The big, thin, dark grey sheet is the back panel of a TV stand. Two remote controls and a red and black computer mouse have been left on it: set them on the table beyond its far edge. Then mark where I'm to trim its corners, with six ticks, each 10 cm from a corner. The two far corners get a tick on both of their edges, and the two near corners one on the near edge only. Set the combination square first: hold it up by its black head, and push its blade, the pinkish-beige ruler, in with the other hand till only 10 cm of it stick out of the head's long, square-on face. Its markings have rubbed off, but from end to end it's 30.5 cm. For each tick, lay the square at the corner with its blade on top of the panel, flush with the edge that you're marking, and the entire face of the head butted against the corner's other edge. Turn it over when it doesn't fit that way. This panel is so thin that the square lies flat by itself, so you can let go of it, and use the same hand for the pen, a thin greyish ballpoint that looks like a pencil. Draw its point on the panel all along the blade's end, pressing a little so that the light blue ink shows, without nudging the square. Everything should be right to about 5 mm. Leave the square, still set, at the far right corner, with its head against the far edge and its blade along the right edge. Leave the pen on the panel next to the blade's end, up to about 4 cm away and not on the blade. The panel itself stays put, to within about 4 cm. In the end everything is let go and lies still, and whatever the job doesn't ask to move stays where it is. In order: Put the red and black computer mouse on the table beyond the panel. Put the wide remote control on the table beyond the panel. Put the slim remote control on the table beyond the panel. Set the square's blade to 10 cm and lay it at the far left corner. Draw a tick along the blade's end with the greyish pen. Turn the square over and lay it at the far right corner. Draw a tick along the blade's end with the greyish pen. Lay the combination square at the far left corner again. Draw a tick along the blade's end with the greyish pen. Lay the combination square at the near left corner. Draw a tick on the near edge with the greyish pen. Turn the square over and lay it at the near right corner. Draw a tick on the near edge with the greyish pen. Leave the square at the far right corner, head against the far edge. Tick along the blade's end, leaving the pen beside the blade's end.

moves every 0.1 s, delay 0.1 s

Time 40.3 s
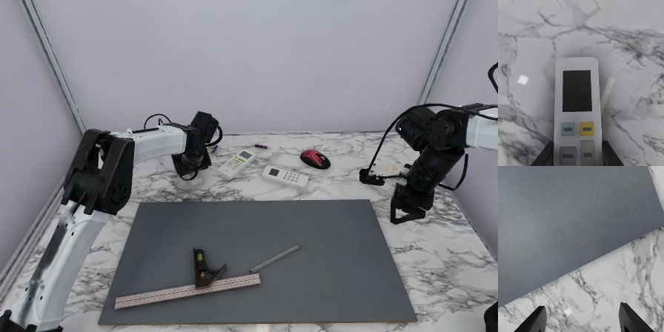C541 R581636366483598508548501588058 L453659434475579557591500540034

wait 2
L500500500500500500536
L500501500500500500536
L501490498500500500533
L502479496
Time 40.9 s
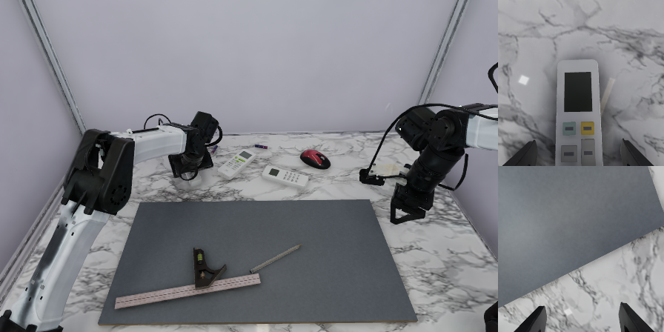C541 R581636366483598508548501588058 L453659434475578557591500541067

L505461485498502499491
L508443475497504498491
L511442463496505497494
L514446455497506496500
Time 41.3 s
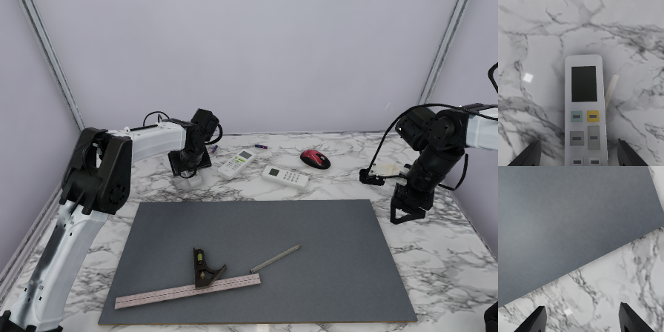C541 R581636366483598508548501588058 L453651430474580555592503539060

L514463450496505495500
L513484447494505496500
L513495447493504496500
L512497447493504495500
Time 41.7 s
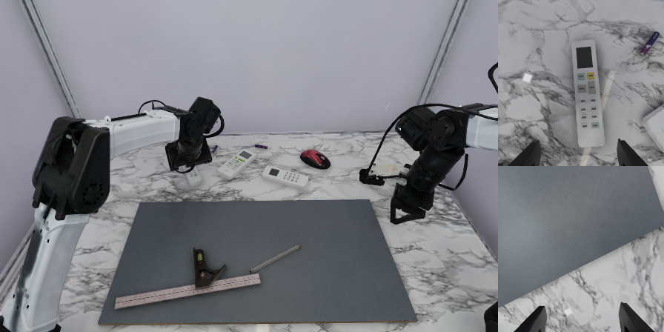C541 R581636366483598508548501588058 L456643418477581554594503535060

L511493461496503494500
L511489462497502494500
L511488460497502494500
L512492451496503494500
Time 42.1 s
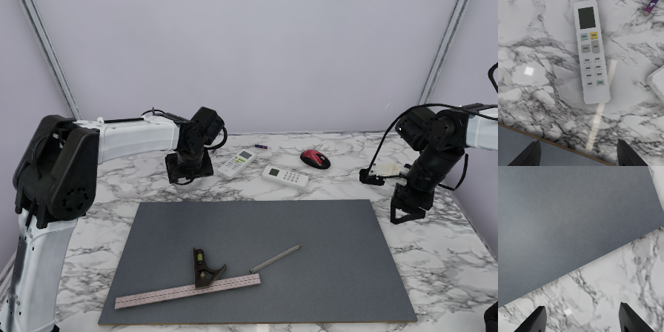C541 R581636366483598508548501588058 L459643406479584550595505532060

L511492459496503494500
L511492458496502494500
L510492458496502494500
L509496448494502495500
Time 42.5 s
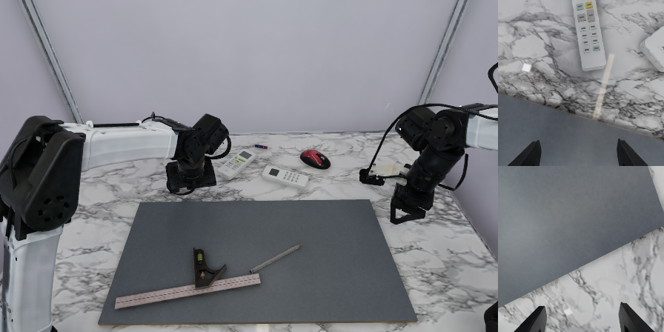C541 R581636366483598508548501588058 L462641395482585549596504528060

L508495456495502495500
L509495456495502495500
L506496455495501495500
L506498447493502496500
